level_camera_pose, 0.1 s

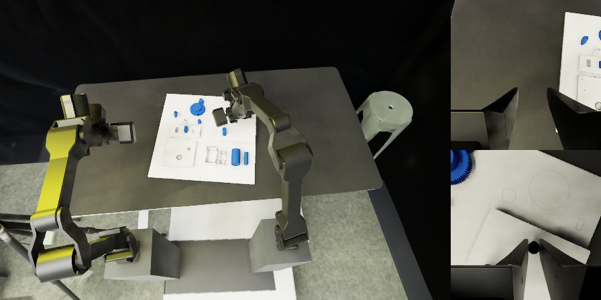R 37 808 569, -13 93 35, 94 0 34, 9. L -359 683 419, -5 82 57, 100 0 8, 32. Camera 865, 0 88 47, 100 0 0
R509702392487593535594500534009 L410671355495582557600500508032

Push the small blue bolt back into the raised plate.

R510702393487592536594500533000 L410671355495582556600500508032
